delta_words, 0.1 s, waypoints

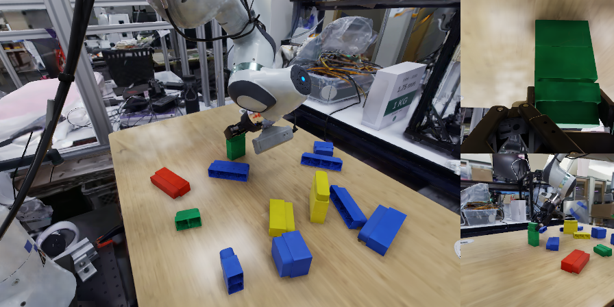R 3 380 691, -42 69 58, -82 -2 -57, 63. Camera 474, -2 55 83, 100 4 0

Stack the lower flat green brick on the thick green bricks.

R down 8 tipright 1 close 39
